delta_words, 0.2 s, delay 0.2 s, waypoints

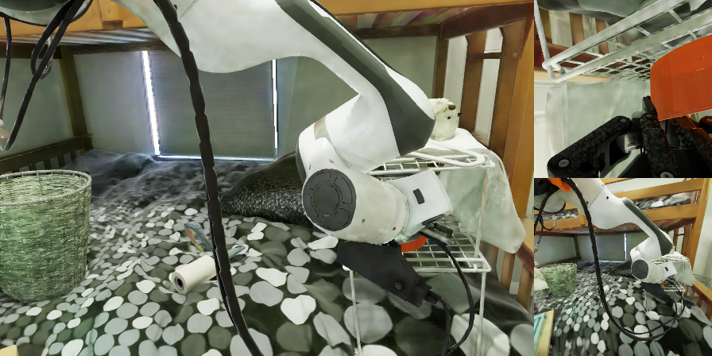R 278 297 613, 63 43 65, -67 -13 73, 8. Camera 541, -1 30 95, 100 5 0

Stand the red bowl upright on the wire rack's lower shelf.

R right 6 down 21 away 11 tipnear 4 cw 1 tipleft 5 close 8
